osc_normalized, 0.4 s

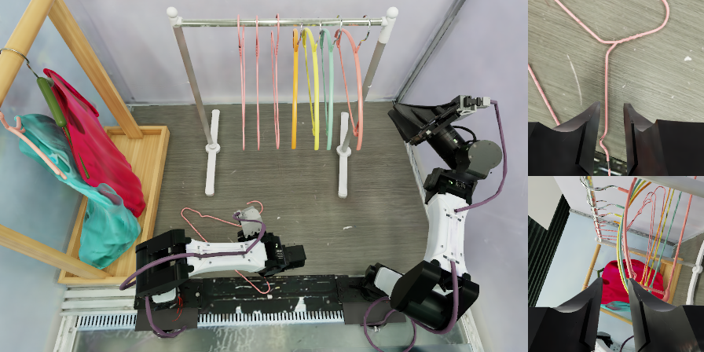R 336 -291 437, 79 57 22, 31 -7 -95, 31. L 138 44 61, 64 24 -73, 37 -93 3, 28. Camera -86 28 947, 46 -2 -89, -3 -100 1

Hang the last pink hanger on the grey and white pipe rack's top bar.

[0.000, 0.000, 0.000, 0.000, 0.000, 0.000, 0.27, 0.000, -0.004, -0.001, 0.000, 0.000, 0.000, 0.37]
